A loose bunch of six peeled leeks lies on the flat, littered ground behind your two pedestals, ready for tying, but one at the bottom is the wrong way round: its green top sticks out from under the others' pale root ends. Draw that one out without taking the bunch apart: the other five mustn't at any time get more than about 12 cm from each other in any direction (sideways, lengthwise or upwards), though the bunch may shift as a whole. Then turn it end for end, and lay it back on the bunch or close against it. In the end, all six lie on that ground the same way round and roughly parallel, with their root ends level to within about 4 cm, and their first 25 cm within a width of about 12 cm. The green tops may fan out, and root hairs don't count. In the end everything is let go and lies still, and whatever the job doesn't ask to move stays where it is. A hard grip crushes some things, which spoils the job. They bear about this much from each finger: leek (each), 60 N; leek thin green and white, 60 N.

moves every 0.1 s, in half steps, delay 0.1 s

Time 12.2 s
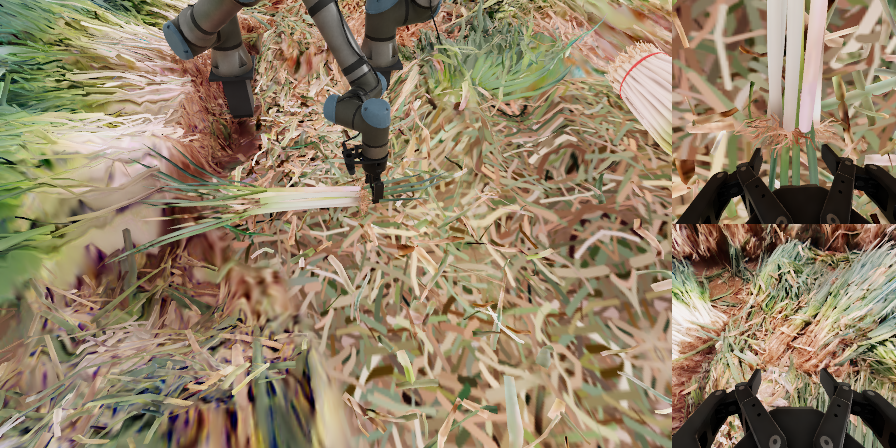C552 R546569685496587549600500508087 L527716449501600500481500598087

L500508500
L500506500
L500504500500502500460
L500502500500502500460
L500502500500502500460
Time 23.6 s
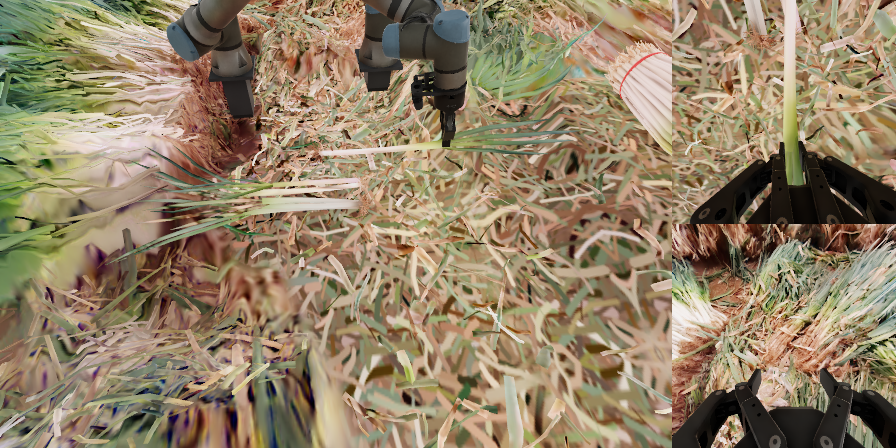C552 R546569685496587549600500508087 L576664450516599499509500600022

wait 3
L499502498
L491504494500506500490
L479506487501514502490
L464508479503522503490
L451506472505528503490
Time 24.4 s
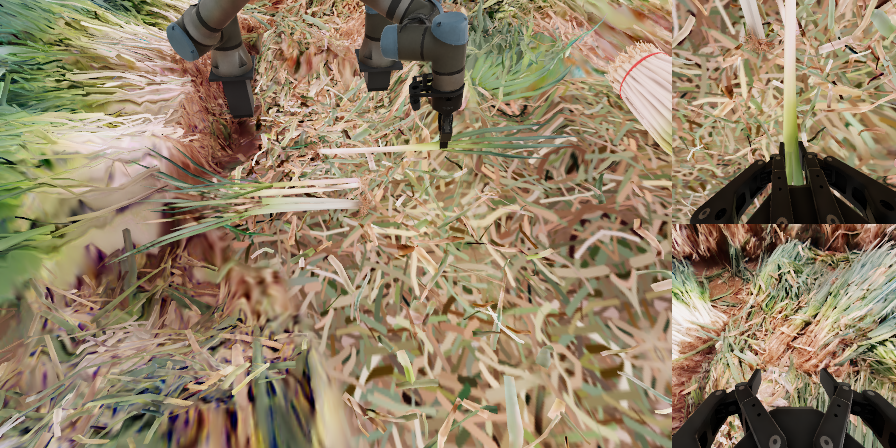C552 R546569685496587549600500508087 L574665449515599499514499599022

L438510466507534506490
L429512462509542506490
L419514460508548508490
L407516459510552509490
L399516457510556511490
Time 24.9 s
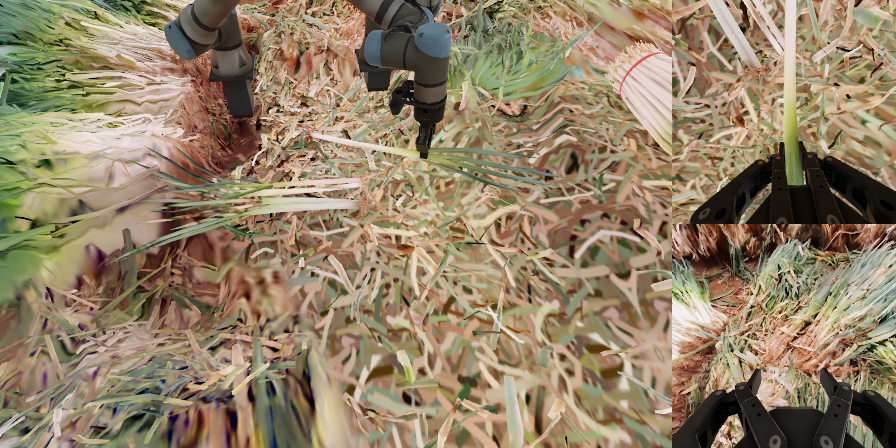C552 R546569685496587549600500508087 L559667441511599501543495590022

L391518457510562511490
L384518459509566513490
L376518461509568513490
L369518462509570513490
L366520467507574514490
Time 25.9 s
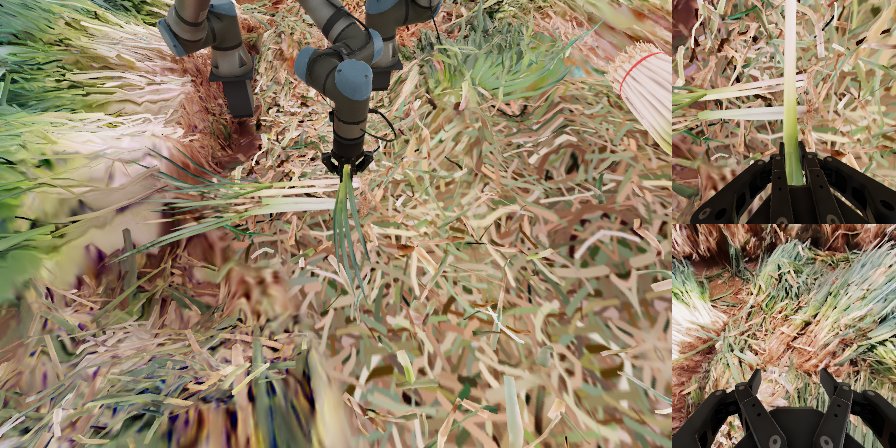C552 R546569685496587549600500508087 L502676427496599511600504501022

L358514498503578519490
L361514505503576519490
L364514510503574519490
L369512515503572519490
L376510519503570521490
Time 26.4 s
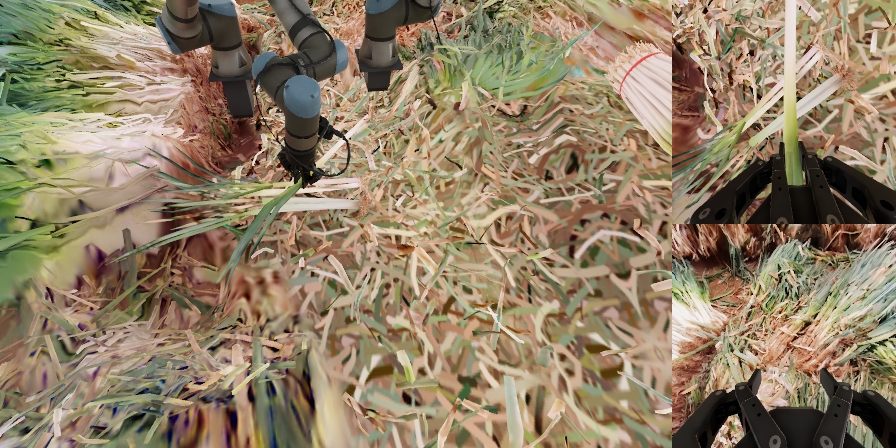C552 R546569685496587549600500508087 L471680427490598518582519445022

L381508522501566521490
L389508524501562521490
L397508526502558519490
L406506529502552519490
L415506528500548516490
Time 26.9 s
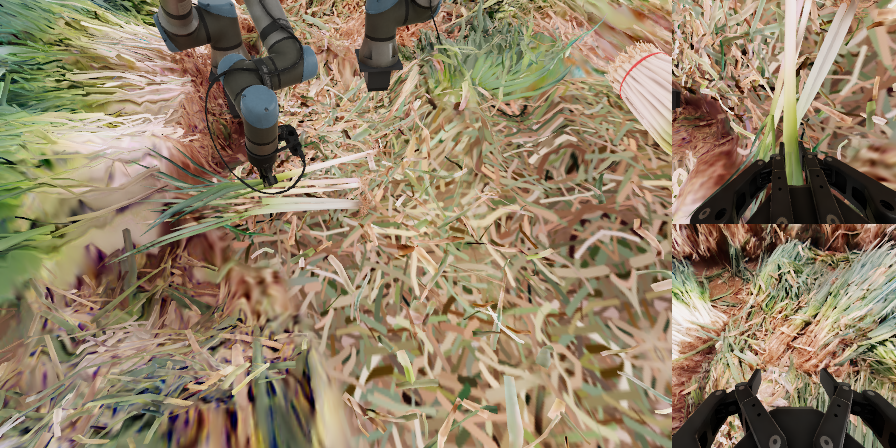C552 R546569685496587549600500508087 L446682432486595526542530414022

L423504527500542516490
L434504525501538515490
L445502522501532513490
L456502520500526508490
L468500513501518506490
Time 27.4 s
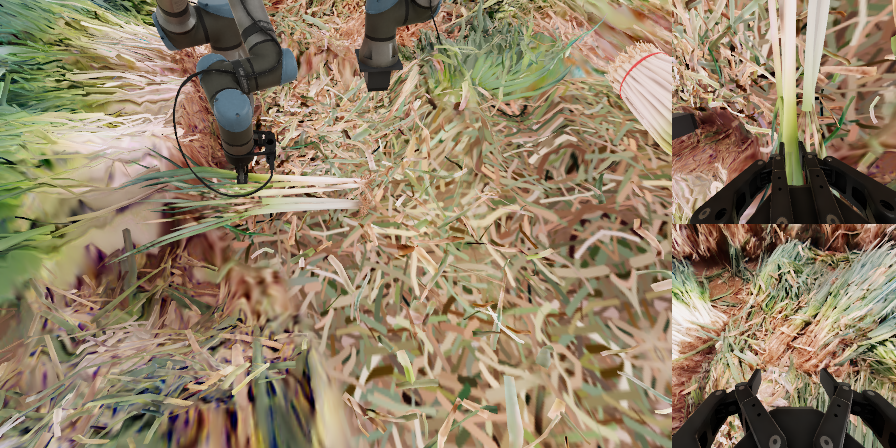C552 R546569685496587549600500508087 L431683438484594531510533406022

L479500509501510504490
L491498502
hold
hold
hold
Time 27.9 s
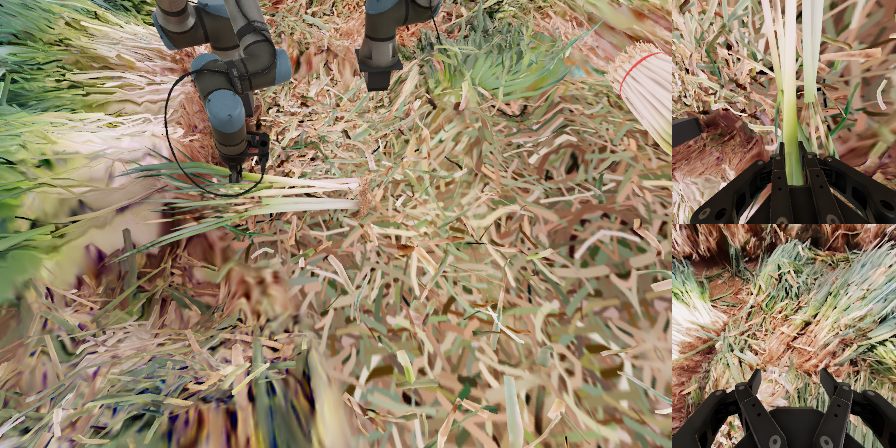C552 R546569685496587549600500508087 L427683439483593532504533406022

hold
L500512502
L501524502
L501534504
L501534504500500498490
L501532504
L501528504
L501524504
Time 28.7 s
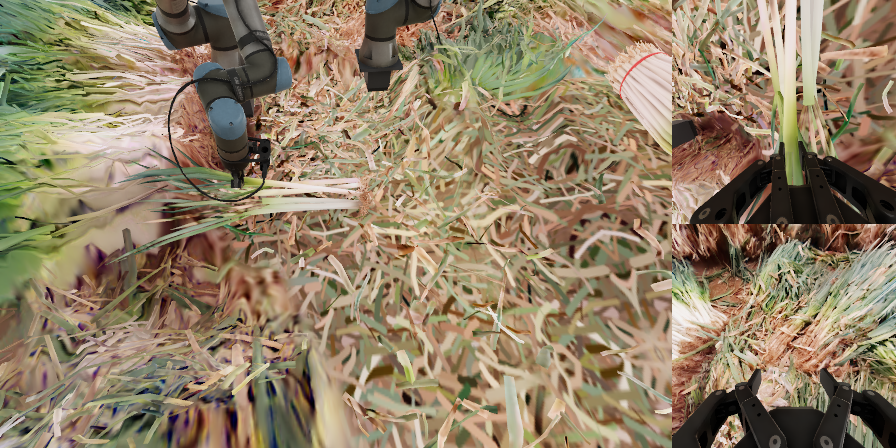C552 R546569685496587549600500508087 L427689440484593532504533406022

L501522504
L501522502
L501520504500498498490
L501518504
L501516504
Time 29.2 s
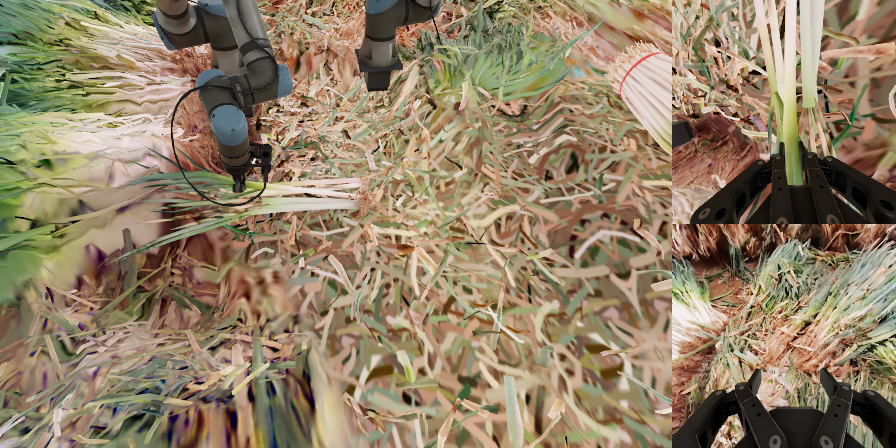C552 R546569685496587549600500508087 L428693440484593532504533406022

L501516502
L501516502
L501514502
L501512504
L501512504
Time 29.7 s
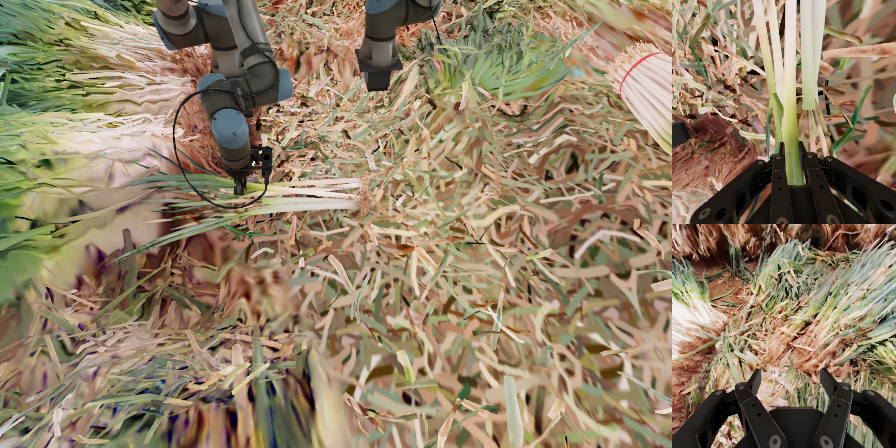C552 R546569685496587549600500508087 L428696440485594532505533406022

L499512504
L500510502
L500510502
L501510502
L501510502
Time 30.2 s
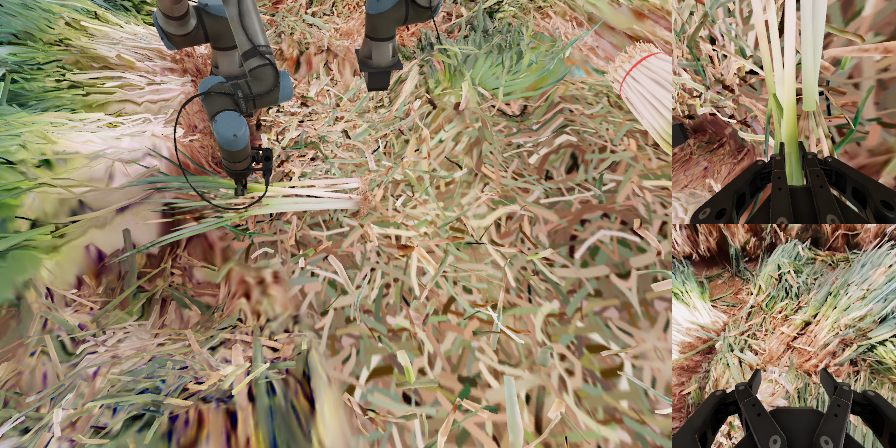C552 R546569685496587549600500508087 L428697440485594532505533406022

L501508502
L500510502
L499510504
L499510504
L501508504
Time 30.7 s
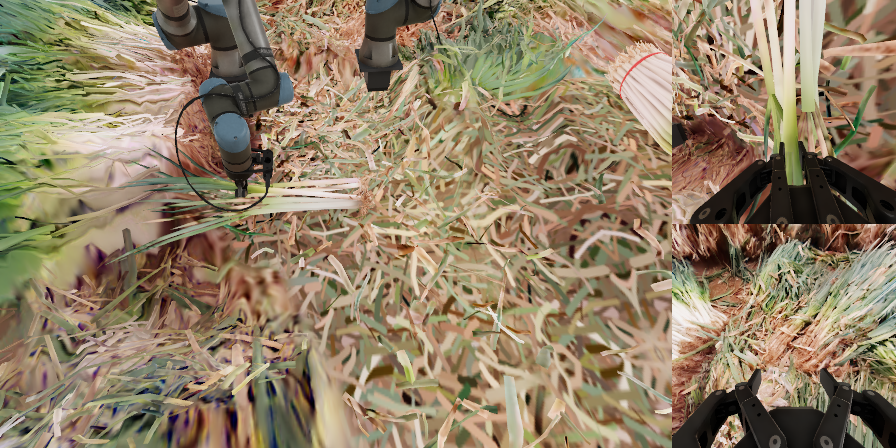C552 R546569685496587549600500508087 L428699440485594532505533406022

L501510502
L501510502
L500508502
L500504502
hold
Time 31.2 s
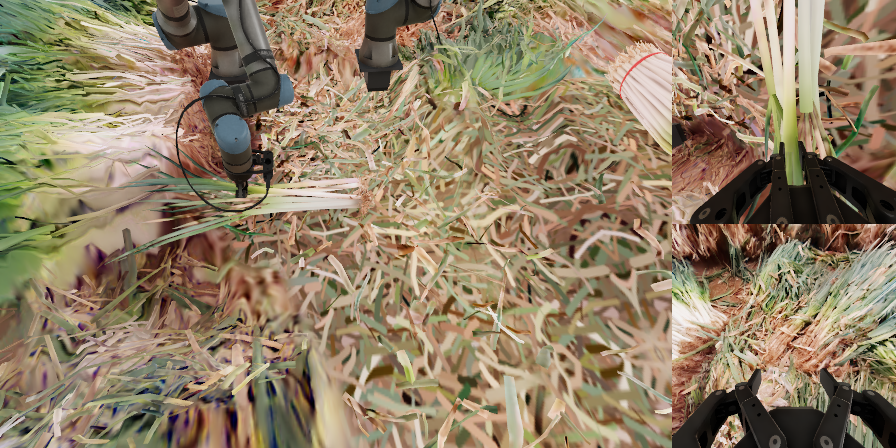C552 R546569685496587549600500508087 L428700441485594532505533406022

hold
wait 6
L500500500500498498514
L500498500500498498514
L502498500500500498514
L500496498500502500509
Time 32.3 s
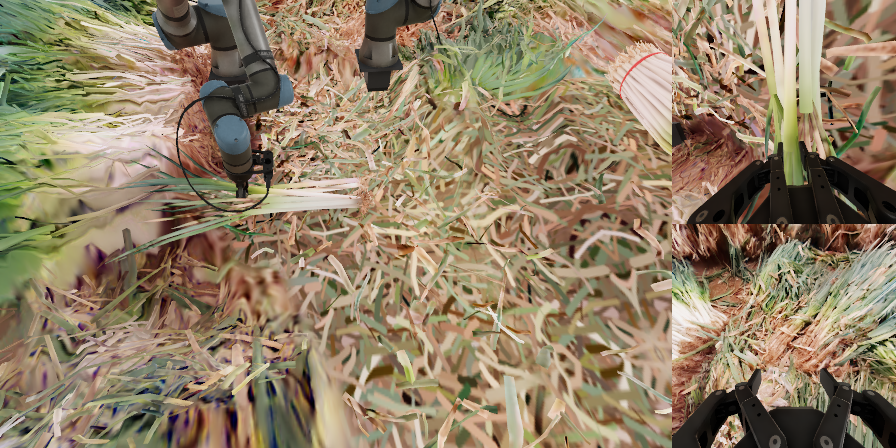C552 R546569685496587549600500508087 L428700441485593532506533406032

L504474491
L506454483
L500500500
L500500500
L499508504
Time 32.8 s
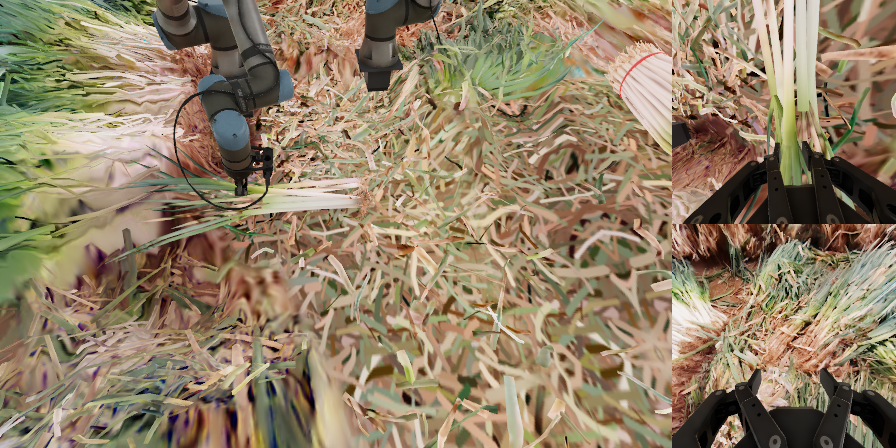C552 R546569685496587549600500508087 L428697440485593533505534406036

L504482493
L500496498
L500496498
hold
hold
hold
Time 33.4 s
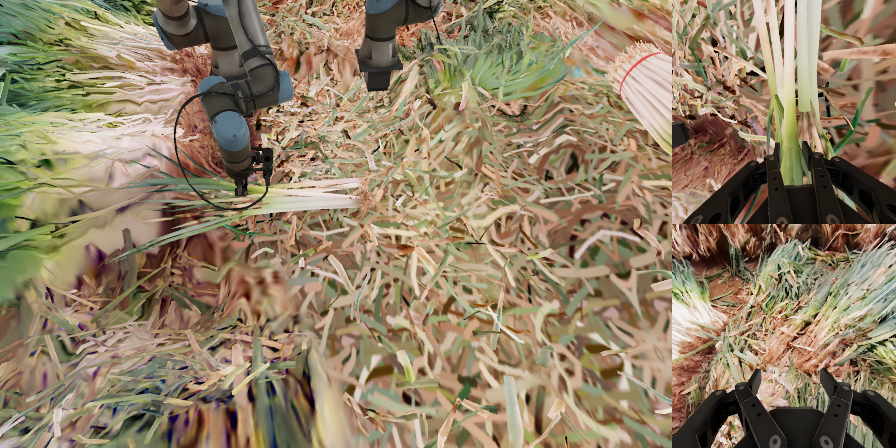C552 R546569685496587549600500508087 L428697440485593532505534406036

hold
L518460486
L538418472
L535426476
L516468492
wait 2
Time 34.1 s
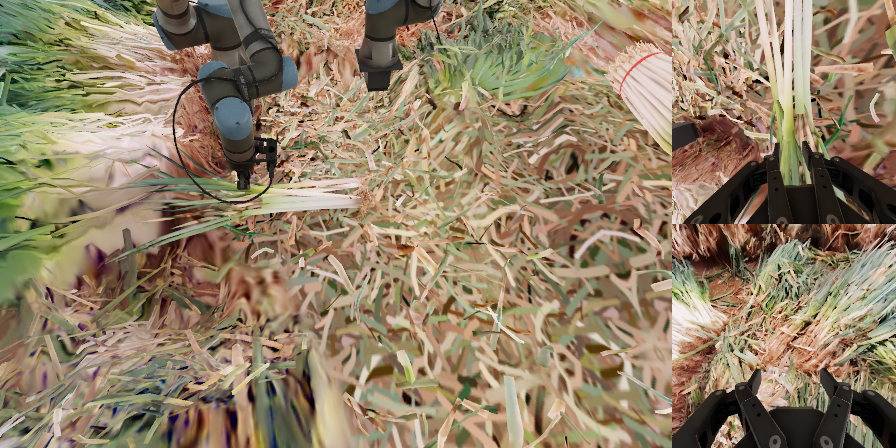C552 R546569685496587549600500508087 L433686437485593532505533406036

hold
L512506503
L545518511494498501500
L593538525488496499500
L635554546480494499500
L663560565477492494500
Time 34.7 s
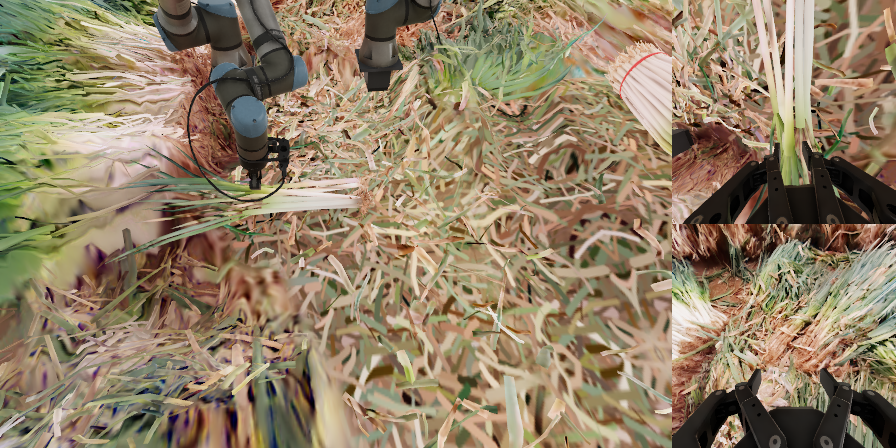C552 R546569685496587549600500508087 L443690439485595527507529404036

L678564589473492491500
L680560606474492487500
L669552618475492486500
L647542621479492485500
L618534613483494486500
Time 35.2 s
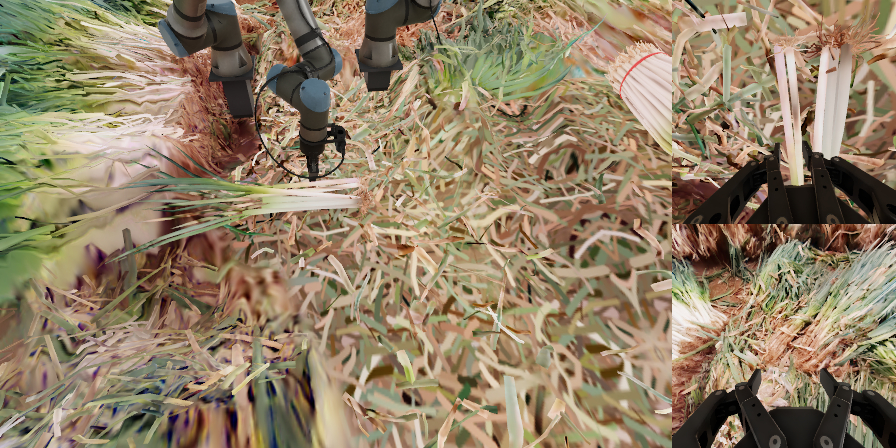C552 R546569685496587549600500508087 L482703460493599507514508401036

L588524594489496487500
L553516562494496492500
L521508530
L504504509
hold
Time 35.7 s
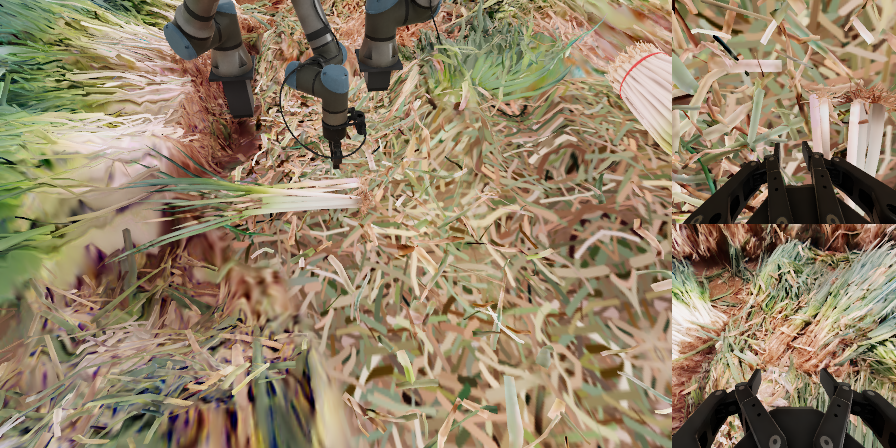C552 R546569685496587549600500508087 L497706476500600500518500402036

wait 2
L499514498
L499526496
L499534496
L501532494
L501532494
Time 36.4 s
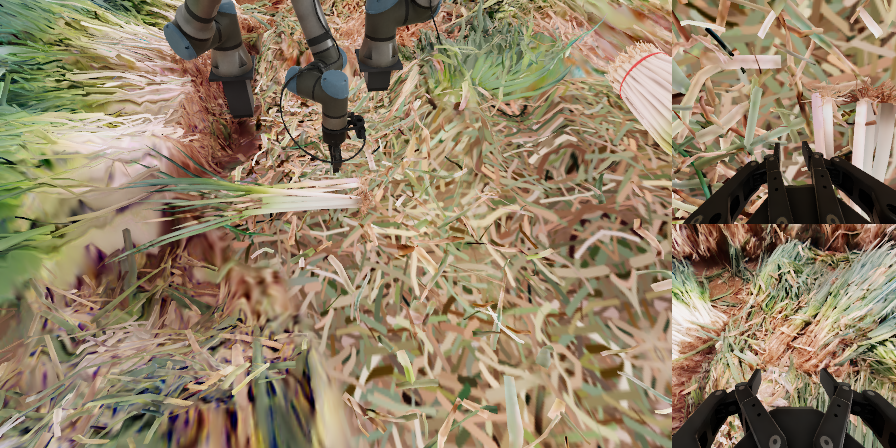C552 R546569685496587549600500508087 L497711476500600500518500402036

L501534494
L499528496
L499516485
L502504474
L502500466
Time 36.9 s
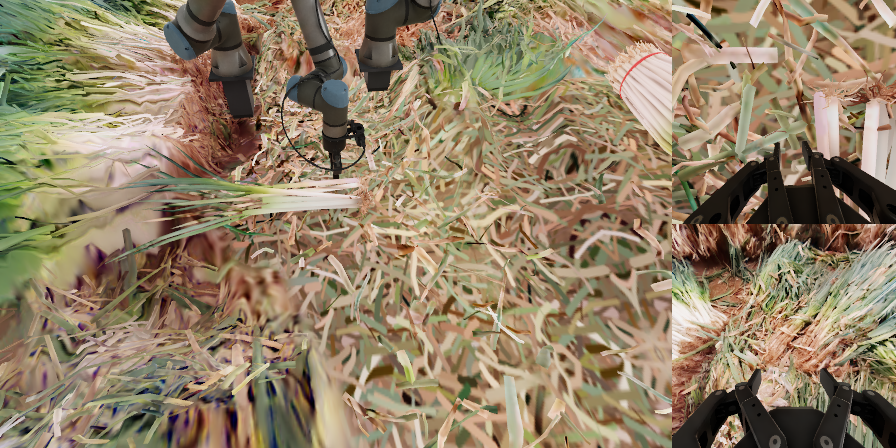C552 R546569685496587549600500508087 L497716474500600500518500402036

L501500469
L499502469
L499502469
L500502467
L499500471
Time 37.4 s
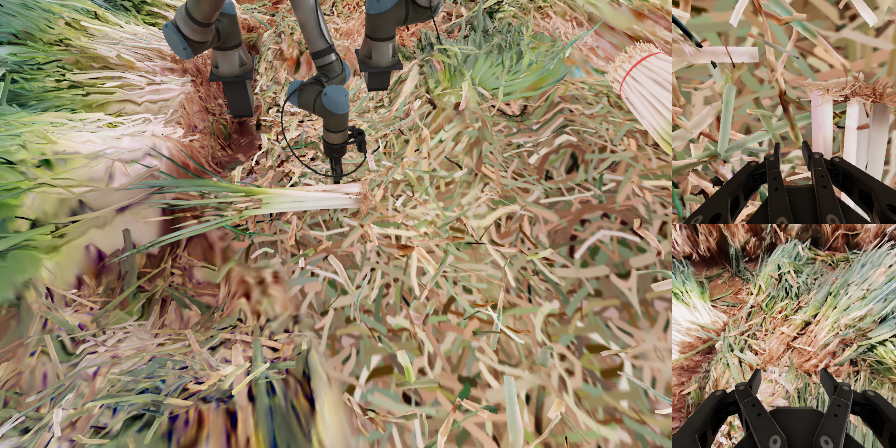C552 R546569685496587549600500508087 L498716467500600500518500402036

L498478491
L498456510
L495410513
L494384501
L484366480500502500540
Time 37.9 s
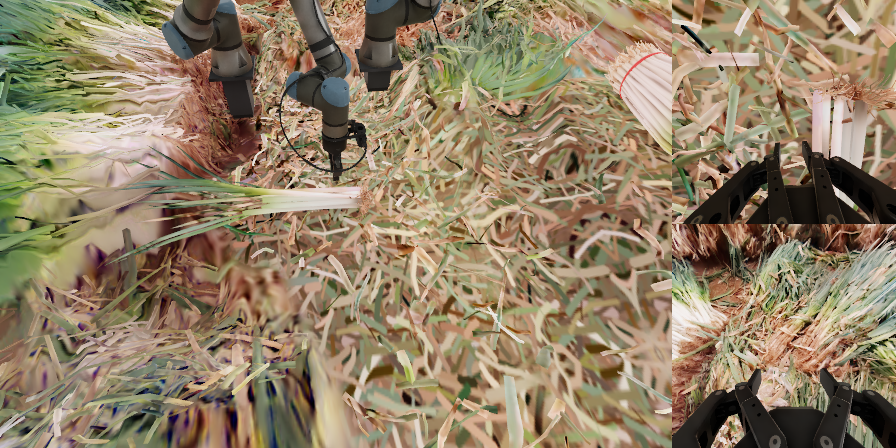C552 R546569685496587549600500508087 L497707466500600500518500402036

L478370464500502500540
L475372453500502500540
L475372453498500500539
L483418469498500500527
L493462486499500498515
